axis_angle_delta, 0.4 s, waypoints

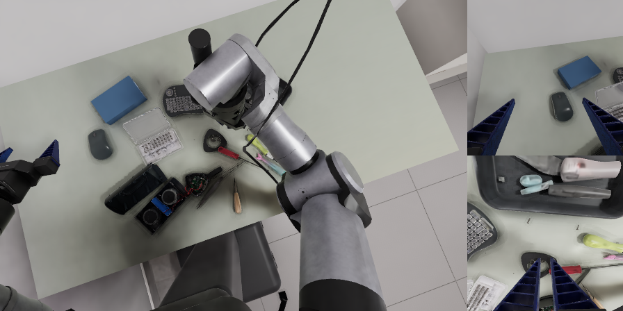R 374 -226 59, 0 0 -100, -73 -69 0, 17. L 435 211 195, 79 -14 -60, -16 -99 2, 103. Camera 214 -191 702, 11 -4 -99, -33 -94 0

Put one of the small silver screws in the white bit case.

right position: 5.1 -1.4 0.0; rotation: 0.00 -0.01 -1.00 25.5; gripper: 1.6
